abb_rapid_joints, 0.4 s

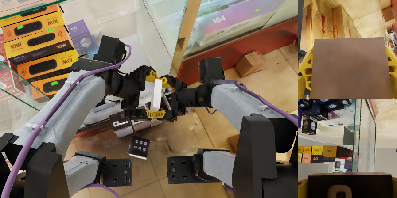R joints -3 80 28 -27 -59 97, 210 -29 548, 14 85 -51, -99 11 -8, 81. L joints -15 77 44 -43 44 -101, 205 -14 587, -2 -72 -69, 99 -12 10, 93. Camera 2 16 1156, 33 -3 -94, -4 -100 2
T_ROB_R: MoveAbsJ [-2.6,80.0,28.3,-27.2,-58.6,97.4], vmax, fine, tool0;
T_ROB_R: g_MoveTo 80.6;
T_ROB_L: MoveAbsJ [-14.9,77.1,43.8,-43.4,44.4,-101.0], vmax, fine, tool0;
T_ROB_L: g_MoveTo 92.6;

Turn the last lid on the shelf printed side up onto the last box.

T_ROB_R: MoveAbsJ [-1.8,81.1,28.0,-24.6,-57.4,92.4], vmax, fine, tool0;
T_ROB_R: g_MoveTo 61.6;
T_ROB_L: MoveAbsJ [-3.8,67.2,37.4,-44.2,34.5,-82.3], vmax, fine, tool0;
T_ROB_L: g_MoveTo 93.0;
